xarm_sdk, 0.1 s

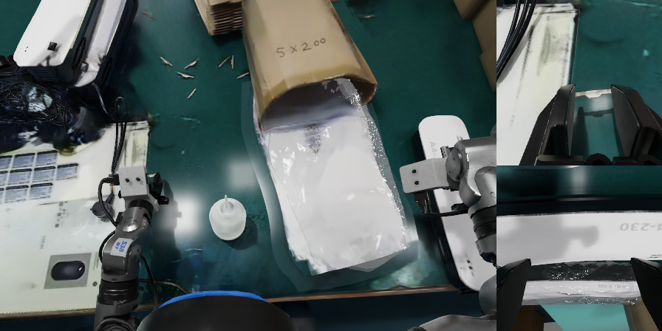R 266 -406 138, 2 -39 -92, 100 -4 4, 77. L 357 198 35, 85 3 -52, 3 -100 -1, 27. Camera 107 -12 678, 38 -2 -92, -5 -100 0
right.set_servo_cartesian([265.8, -405.8, 138.1, 177.4, 22.6, 86.8])
right.set_gripper_position(798)
left.set_servo_cartesian([356.7, 197.8, 35.0, -179.3, -58.6, 1.4])
left.set_gripper_position(282)

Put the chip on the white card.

right.set_servo_cartesian([265.9, -406.0, 138.3, 177.3, 22.6, 86.6])
left.set_servo_cartesian([320.2, 218.3, 37.3, -180.5, -59.1, -2.1])
left.set_gripper_position(228)
